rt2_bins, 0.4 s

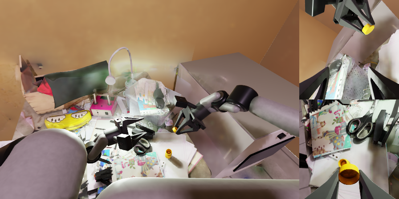R 392 -54 140, -23 66 -71, 97 8 -24, 27. L 388 83 162, 44 -89 -8, -57 -21 -79, 55. Base. Camera 64 58 618, 72 0 -70, 1 -100 1

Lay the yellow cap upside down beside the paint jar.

0 118 117 108 76 107 146 197 125 137 128 143 135 138 98 128 128 128
